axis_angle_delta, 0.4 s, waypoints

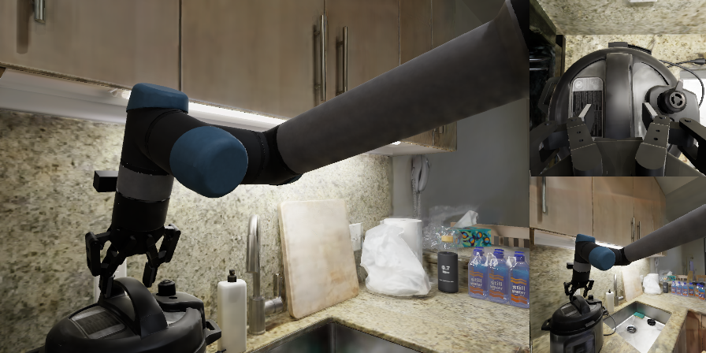R 566 166 285, 39 -2 -92, -1 -100 2, 54. Camera 25 386 436, 72 -69 2, -69 -73 0

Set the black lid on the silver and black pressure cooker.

position: -3.4 0.0 4.4; gripper: 8.5
